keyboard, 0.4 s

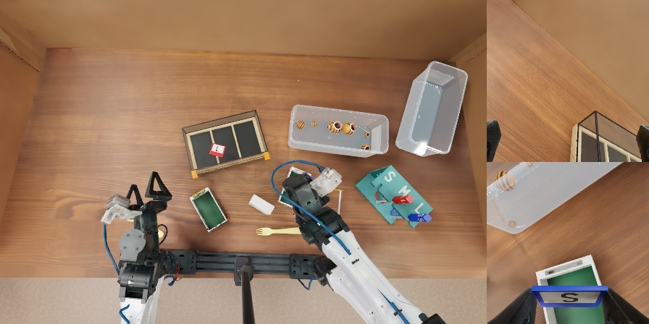R 202 753 99, 24 77 59, 76 22 -61, 42. L -274 687 82, -22 19 96, 77 -58 29, 94. Camera 862, 0 98 20, 100 0 0

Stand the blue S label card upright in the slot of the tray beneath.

R> a9 w21 i8 q8 l12 x11
